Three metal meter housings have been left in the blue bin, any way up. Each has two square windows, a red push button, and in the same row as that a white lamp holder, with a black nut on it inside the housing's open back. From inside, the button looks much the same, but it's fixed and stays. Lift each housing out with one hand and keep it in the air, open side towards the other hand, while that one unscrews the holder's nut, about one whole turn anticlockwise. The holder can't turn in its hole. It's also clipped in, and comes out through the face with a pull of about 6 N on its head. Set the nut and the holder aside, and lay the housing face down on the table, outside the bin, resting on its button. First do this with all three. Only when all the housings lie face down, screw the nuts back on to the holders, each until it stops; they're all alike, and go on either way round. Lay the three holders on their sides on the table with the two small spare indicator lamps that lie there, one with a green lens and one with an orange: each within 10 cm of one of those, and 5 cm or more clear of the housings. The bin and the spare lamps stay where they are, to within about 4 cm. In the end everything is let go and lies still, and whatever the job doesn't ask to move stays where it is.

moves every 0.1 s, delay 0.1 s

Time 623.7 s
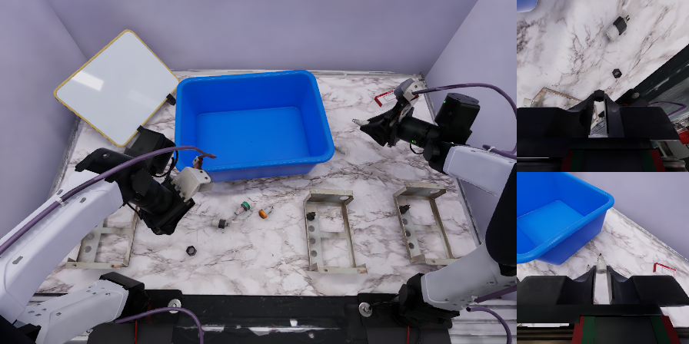C562 R568642363428525564565492576023 L455656300533594506565482426020

R456450451512483501490 L550443515497485459490
R451460446515481502490 L551440516495488458490
R448466443518479502490 L552438518494490457490
R447471443520479503490 L552436522494494457490
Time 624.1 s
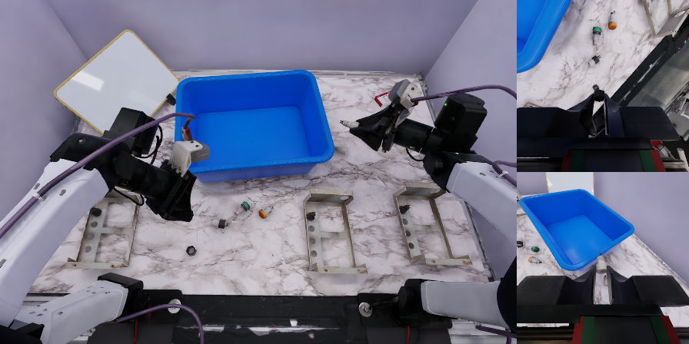C562 R553631348418518554551483584023 L468642304563577508564455437020

R446471444521479504490 L552434525494496457490
R447469445521479505490 L552431527494500457490
R449467446520480506490 L552427529495503457490
R452460449520481508490 L552426530496507460490
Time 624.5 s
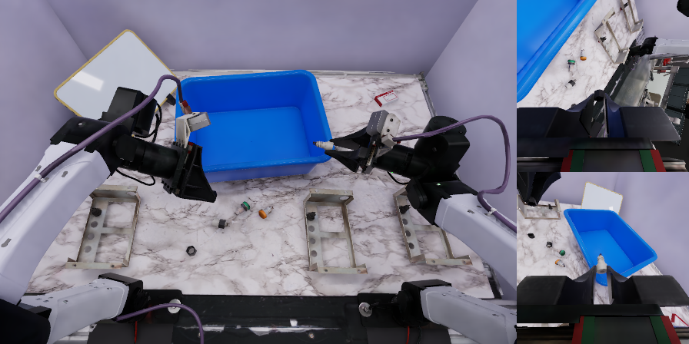C562 R535626331407508536532470590023 L482628311586551506546429447020

R454456450519483508490 L552425530497509462490
R461455459517486508490 L550438521499511469490
R468457465515489508490 L547451511501511475490
R479466478511494506490 L537465504503508483490
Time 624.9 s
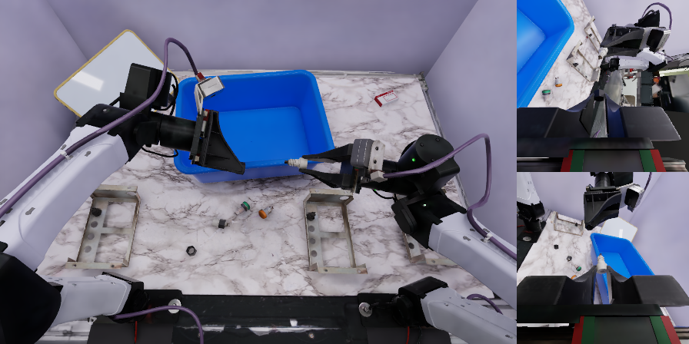C562 R520616315401497515515457589023 L497614317597525497521415452020

R485472487508497505490 L530478500503505489490
R493477495506501504490 L517488500503503494490
R498479501506502504490 L509493502502501496490
R501479504506503504490 L503495503503500497490
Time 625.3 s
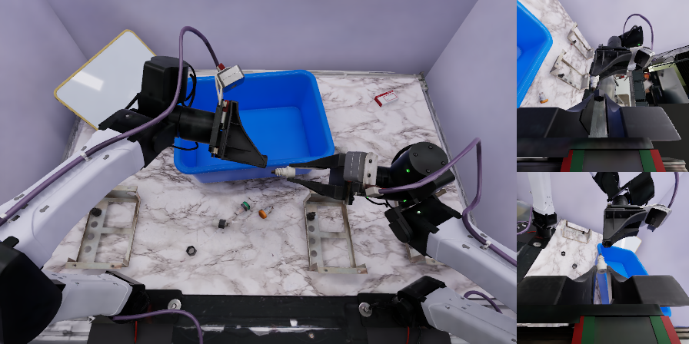C562 R516614310401495510511455589023 L504609317598518493512413452020

R502481505505503503490 L501496503503500498490
R502482504504503503490 L500498502503500498490
R502483504504503503490 L500498501503500498490
R502484504504503503490 L500499501503500499490
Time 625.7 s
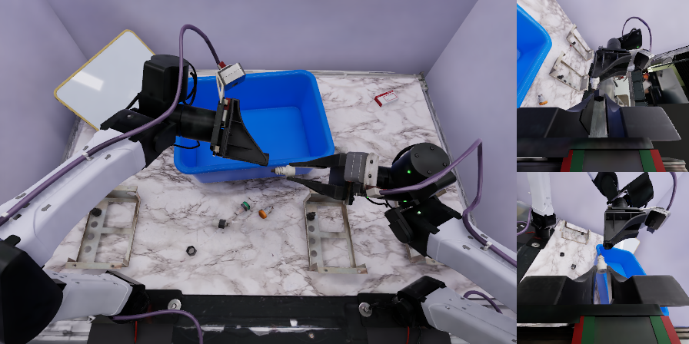C562 R516613311401494511512454588023 L505609317598517494512413451020

R501486504503502502490
R501490503503501501490 L500498500
R500495502 L500498500
L500498500
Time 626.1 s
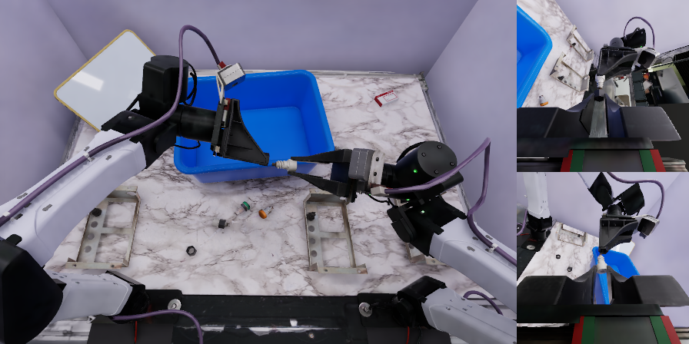C562 R516609311401492512514451586023 L505609317598517494511414451020

R501502501
R501502501
R501502501
R500502500
R500502500 L500498500
